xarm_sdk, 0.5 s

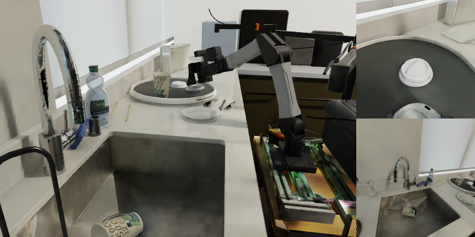R 417 -397 65, 68 -65 -35, -69 -72 0, 73. Camera 280 972 403, 15 -92 -36, -99 -16 1
arm.set_servo_cartesian([416.9, -396.5, 64.7, -179.6, -69.7, -44.4])
arm.set_gripper_position(839)

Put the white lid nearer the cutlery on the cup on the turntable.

arm.set_servo_cartesian([419.1, -395.0, 111.3, -179.2, -72.0, -44.4])
arm.set_gripper_position(807)
